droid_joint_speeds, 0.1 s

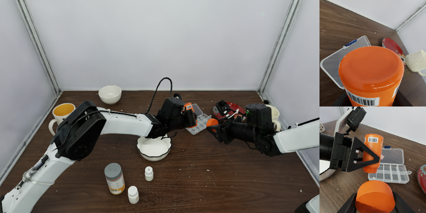R joints 19 88 30 31 -20 -9, 359 -212 103, 68 60 -42, 66 -75 0, 50. L joints -53 145 110 10 -11 -44, 440 -129 70, 68 -59 -43, -30 -76 57, 52. Camera -193 -8 648, 78 1 -63, 1 -100 0

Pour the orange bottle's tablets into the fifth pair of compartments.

[0.09, 0.07, -0.07, 0.41, 0.24, 0.17, 0.91, 0.05, -0.21, -0.02, -0.12, 0.38, -0.27, 0.86]
